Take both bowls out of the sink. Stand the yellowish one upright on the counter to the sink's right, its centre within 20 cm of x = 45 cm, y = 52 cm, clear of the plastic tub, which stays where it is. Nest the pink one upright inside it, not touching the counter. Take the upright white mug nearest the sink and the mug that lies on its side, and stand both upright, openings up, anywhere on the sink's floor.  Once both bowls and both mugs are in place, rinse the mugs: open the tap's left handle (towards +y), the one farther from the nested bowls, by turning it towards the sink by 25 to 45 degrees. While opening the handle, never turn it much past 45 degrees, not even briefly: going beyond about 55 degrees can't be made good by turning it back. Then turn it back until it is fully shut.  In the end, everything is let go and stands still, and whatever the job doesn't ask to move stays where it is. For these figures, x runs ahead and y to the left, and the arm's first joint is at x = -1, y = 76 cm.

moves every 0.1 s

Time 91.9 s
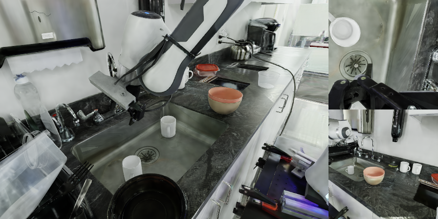C530 R453584382463590523424456548086e571470336

R457490517523502519500
R457492515521501519500
R459492512519500518500
R461491509517499516500
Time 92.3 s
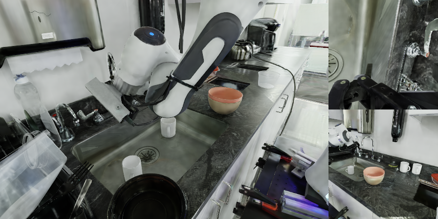C530 R445583388451577540433437539086e563476326

R468490504512499512500
R471490502510499511500
R473489501509499510500
R475488501508499510500
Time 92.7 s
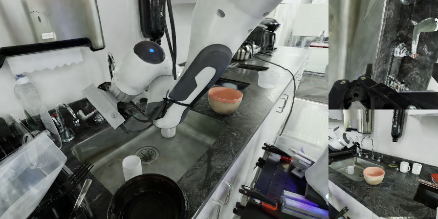C530 R439583391445569547438429532086e558484318

R477488500507499509500
R478489498506499509500
R478489498506499509500
R479489497506499509500
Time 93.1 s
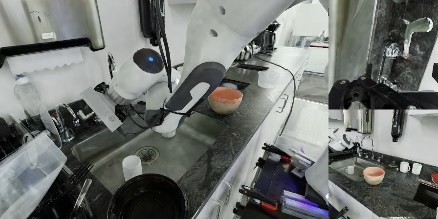C530 R436582393442563552441424527086e555489313

R480490496505499509500
R483491494503499507500
R486491493501499506500
R488490493500499505500
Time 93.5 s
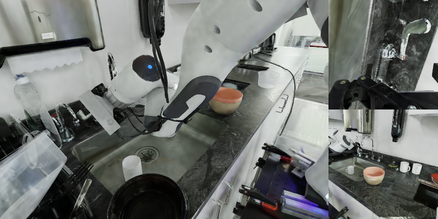C530 R434583393441560554443422525086e553493311

R489489493500499505500
R490489492500499505500
R491489492500499505500
R492492493500499504500
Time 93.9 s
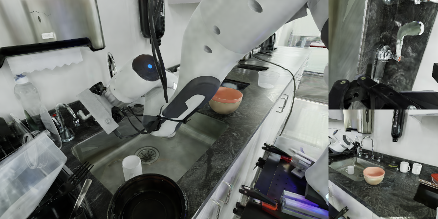C530 R432581392439558553445420525086e553494310

R495495495
R498498497
hold
hold
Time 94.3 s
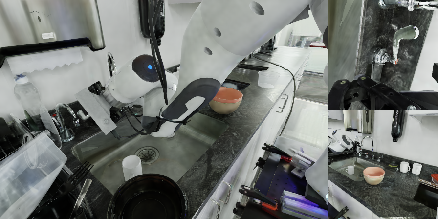C530 R431580391438557553446419524086e553494309

hold
hold
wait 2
R490509507500500500460
R480517515500500500460
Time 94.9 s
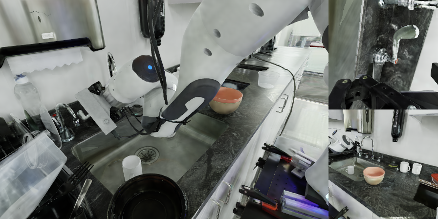C530 R431580392438557553447419524078e552495310

R478518516499500500460
R473523520499500500466
R472523520499500500475
R472522519499500500484
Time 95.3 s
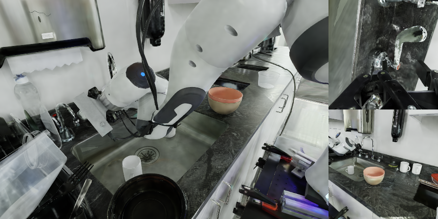C530 R425585397437557554447419524043e547501314

R474520516499500500493
R478517513
R481514510
R484512508
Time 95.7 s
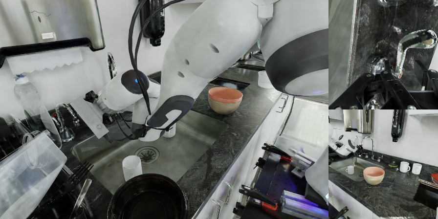C530 R420589400436556553447418523039e544506319

R486510508
R488510508
R489509508498501498500
R489509508498501498500
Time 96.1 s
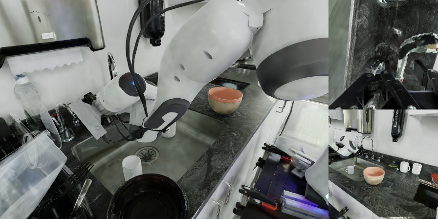C530 R418591402436556553448418523039e542509321

R490509508498501498500
R492507506
R494506504
R495505503
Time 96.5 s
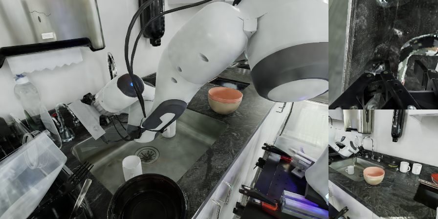C530 R416592403436556553448418523039e541510323

R496504502
R497504502499501498500
R498502502
R499501502
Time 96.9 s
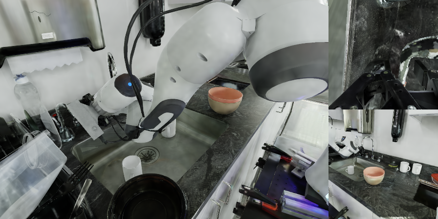C530 R416593403437557553447419525039e541511323

hold
hold
hold
hold
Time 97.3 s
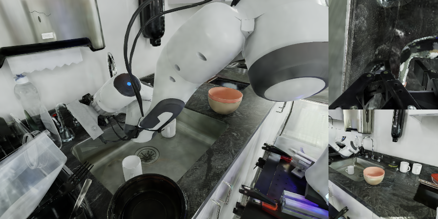C530 R415594404437557553447419525039e541511324

hold
hold
hold
R501499500500500500460
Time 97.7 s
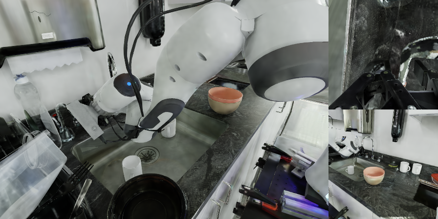C530 R415594404437557553447419524038e541511324

R501499500500500500460
R501499500500500500463
R501499499500501500472
R501499500500501500482
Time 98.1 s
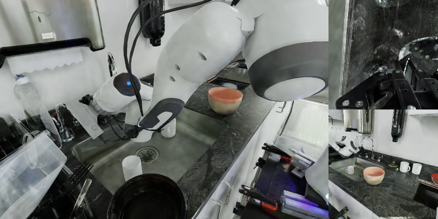C530 R415593404437557553447419524012e541511324

R502502499499500499487
R502502499499500499487
R502502499499500499487
R502502499
R502502499
R502502499
R502502499
R504501498502496499490
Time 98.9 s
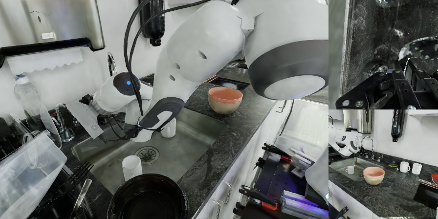C530 R415593404437557553446419524012e541510324

R506501497505491499490
R509501497508487499490
R511501497510484499490
R512501497511483500490
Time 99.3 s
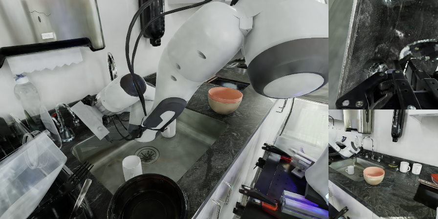C530 R416593403433555550444419514013e541510325

R513501497511482500490
R514501498511482500490
R514501499511482500490
R511502499509486500490
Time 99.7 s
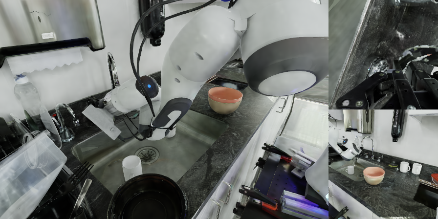C530 R419593403426551545443418498013e541510327

R509502499506490500490
R506502499504494500490
R505502498503495500490
R505502498503496500490
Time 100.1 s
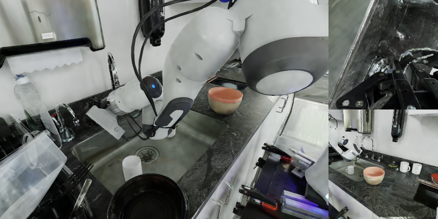C530 R419593403425550543443418494013e541510328

R505502498503496500490
R505502498502496500490
R504502498502497500490
R504502498501497500490
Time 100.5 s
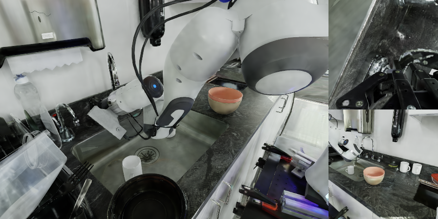C530 R420593403424550542442419492013e541510328

R503502498
R503502498
R503502498
R502502498
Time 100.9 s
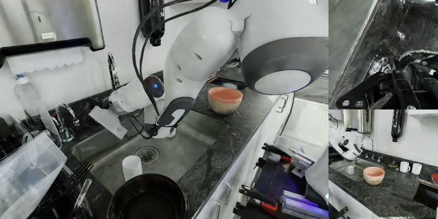C530 R420593404424550542442419491012e541510328

R502502498
R502502498
R502502498
R502502498
R502502498
R502502498
R499502497496505501490
R496502497493510501490
R493503497490515501490
R490503497488519501490
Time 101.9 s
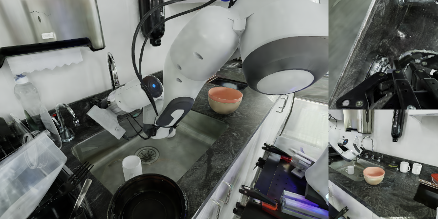C530 R420593403426551544442419496012e541510327

R488503498486521502490
R487503499486522502490
R488502499488517502490
R488502500488516503490
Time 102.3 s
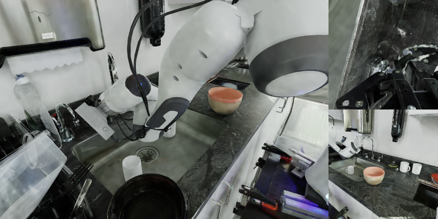C530 R418593403433555550442419510013e541509324

R487502501488515504490
R488502501490513504490
R487502503490512505490
R486502504491510506490
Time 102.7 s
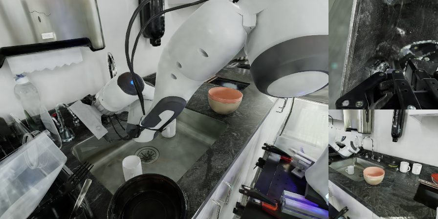C530 R417593404437557552444420520013e542509324

R486502504492509506490
R487502504493508506490
R488502504494507505490
R488502503494506505490
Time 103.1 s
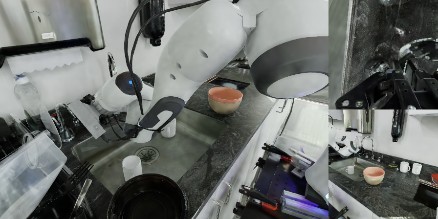C530 R416593404437557553446419523013e541510324

R489502503495506504490
R489502503495505504490
R490502503496504503490
R491502503497503502490
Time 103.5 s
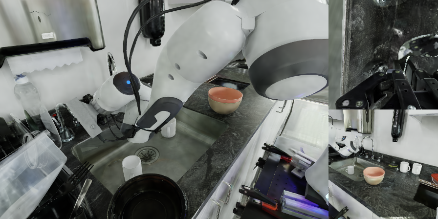C530 R415593404438557553448419527013e541510324

R493502502498502502490
R493502502
R493502502
R493502502
R493502502
R493502502
R493502502
R493502502
R493502502
R493502502
R493502502498502502537
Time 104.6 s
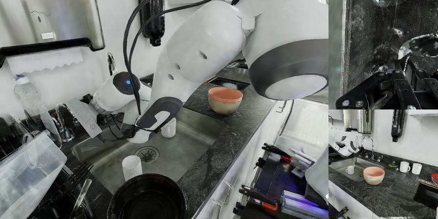C530 R415593404438558553448419528013e541511324

R493502502498502502537
R493502502499501501536
R492497500500500501527
R492494499501499501519
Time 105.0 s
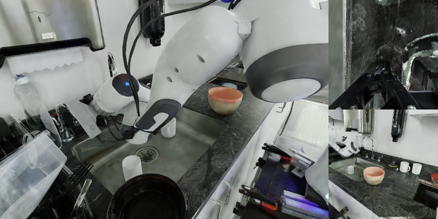C530 R415595405439558553450419530039e540512325

R494494498501499501510
R497495498
R500498499
hold
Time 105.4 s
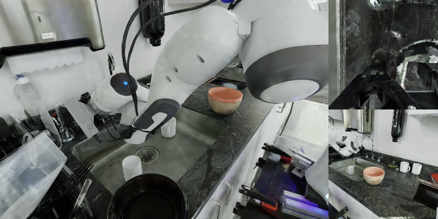C530 R413594404437557553451418530050e540512325

R502500500
R502499500
R502499500
R502499500
R502499500
R513492492502498498500
R523485484504497496500
R523486484503497497500
R533476473502497498500
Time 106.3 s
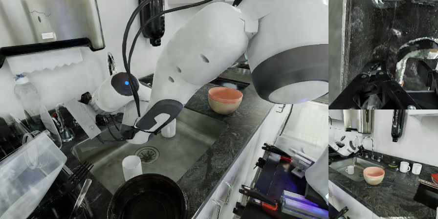C530 R416592402438557554448419526050e542510321

R542467466500497498500
R552459461
R558455456
R549468465
